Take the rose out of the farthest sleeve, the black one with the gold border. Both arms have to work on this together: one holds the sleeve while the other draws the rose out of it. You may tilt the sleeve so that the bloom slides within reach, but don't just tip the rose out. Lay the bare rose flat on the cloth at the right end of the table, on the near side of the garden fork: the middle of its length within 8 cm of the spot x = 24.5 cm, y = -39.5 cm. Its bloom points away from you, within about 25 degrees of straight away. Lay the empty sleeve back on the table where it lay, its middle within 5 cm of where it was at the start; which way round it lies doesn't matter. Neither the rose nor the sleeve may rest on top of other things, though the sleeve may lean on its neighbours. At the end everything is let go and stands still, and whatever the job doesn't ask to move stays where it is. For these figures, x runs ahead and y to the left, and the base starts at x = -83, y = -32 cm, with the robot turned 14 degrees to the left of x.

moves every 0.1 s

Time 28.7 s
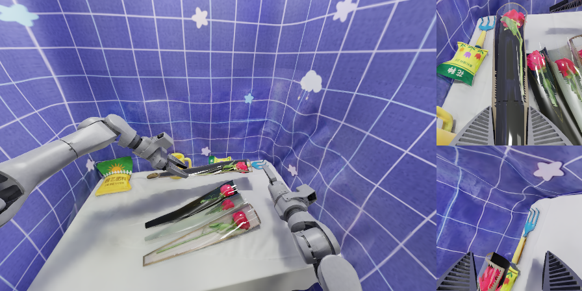C531 R555621389496524597536591479096e547609222 L463623398562575523524510404048e393546295 E500530

L510492507501503501490
L511493508501504502490
L513490509502504503490e509487514
L514490509502504503490e509485513
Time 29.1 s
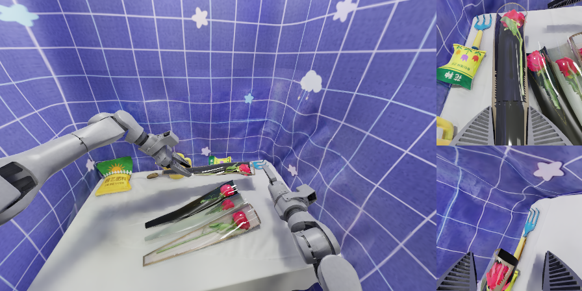C531 R555621389496524597536591479096e547609222 L467623401559578521519512403048e396544300 E500530

L513484513503503502490
L514486512503504502490
L511491508502504502490
L512491507501504502490
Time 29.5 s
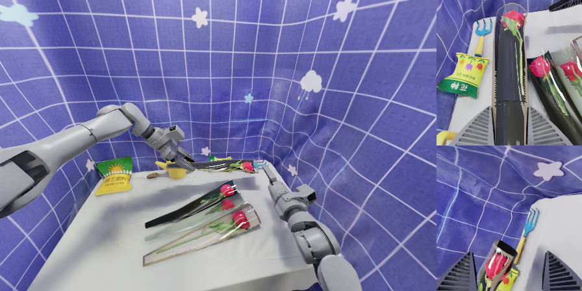C531 R555621389496524597536591479096e547609222 L471619405558579521515515402048e400541305 E500530

L512491507502504503490e511484512
L514489508502504504490e511481512
L514482511503504503490
L515486509503505503490
